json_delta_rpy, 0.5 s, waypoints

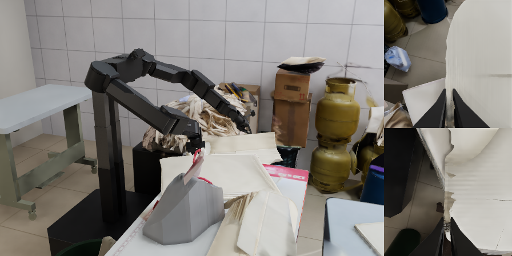R 383 78 -83, 5 13 -99, 94 33 9, 8. L 594 433 -28, 62 23 -75, 26 -96 -8, 9. Camera 993 -1667 769, -32 88 -34, 94 34 0

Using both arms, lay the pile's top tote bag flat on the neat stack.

{"right": {"position": {"x": 1.0, "y": -1.2, "z": -7.9}, "rotation": {"roll": -0.1, "pitch": 0.0, "yaw": -0.1}, "grip": 0.00}, "left": {"position": {"x": -7.5, "y": 37.4, "z": -26.8}, "rotation": {"roll": -3.5, "pitch": -0.9, "yaw": 2.3}, "grip": 0.00}}
